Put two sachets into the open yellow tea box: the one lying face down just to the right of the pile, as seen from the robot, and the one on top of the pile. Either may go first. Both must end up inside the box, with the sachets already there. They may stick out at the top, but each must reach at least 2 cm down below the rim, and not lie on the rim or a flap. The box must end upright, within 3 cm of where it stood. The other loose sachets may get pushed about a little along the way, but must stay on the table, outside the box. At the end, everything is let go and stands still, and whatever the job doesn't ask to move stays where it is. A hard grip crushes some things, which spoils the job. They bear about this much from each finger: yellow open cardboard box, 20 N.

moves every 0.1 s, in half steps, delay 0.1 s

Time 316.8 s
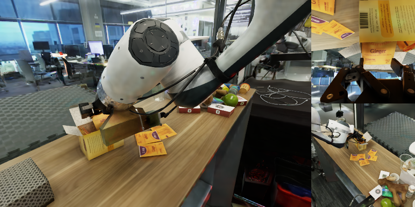C522 R456552362450559564420497440058e575460282

R495514497
R495508497
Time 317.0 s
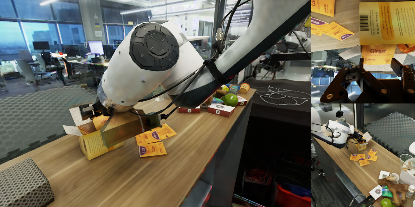C522 R456553362450559564420497440058e574460282

R495504497
R496500499
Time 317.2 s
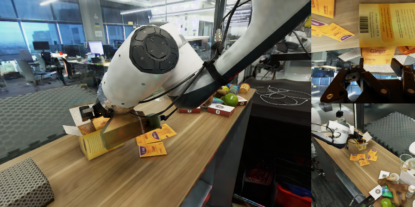C522 R455554362450559564420497440058e574461282

R496500499
hold
